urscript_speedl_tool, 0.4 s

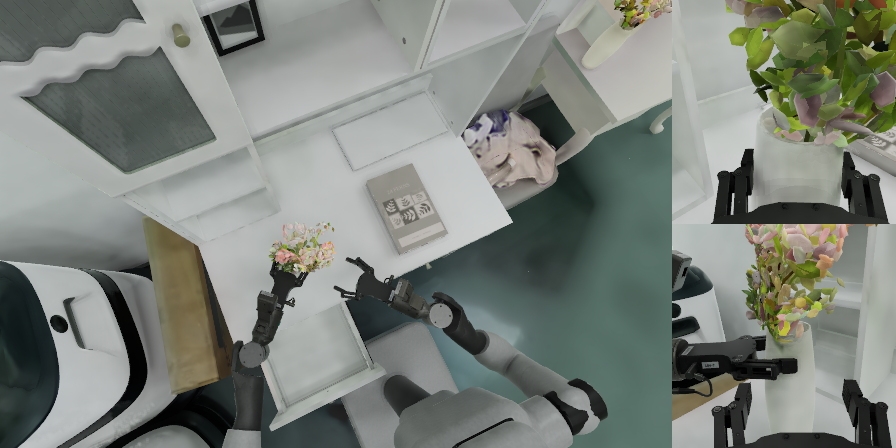R 32 941 130, -91 -9 40, 40 0 92, 72. L -99 973 178, 35 0 94, 94 0 -35, 62. Camera 1200, 1 96 27, 100 -1 0

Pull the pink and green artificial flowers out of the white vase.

speedl(in_tool([-0.008, -0.003, 0.073, 0.00, 0.00, 0.00]), a=5) # right
rq_move(1) # right
speedl(in_tool([0.000, 0.000, 0.000, 0.00, 0.00, 0.00]), a=5) # left
rq_move(181) # left
